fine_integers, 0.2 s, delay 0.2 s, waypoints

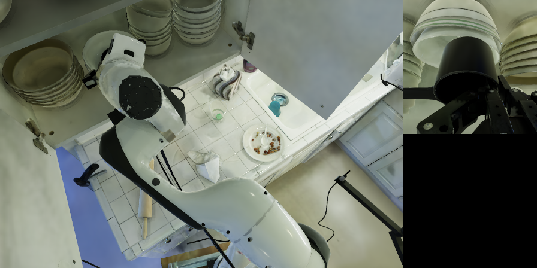R 571 237 670, 77 30 -56, -36 93 -1, 6. Camera 56 98 1201, 44 -11 -89, -24 -97 0
57056,23687,67007,-4055,21347,2035,561

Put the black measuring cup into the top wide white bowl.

64181,26318,65008,-4078,21319,2066,43
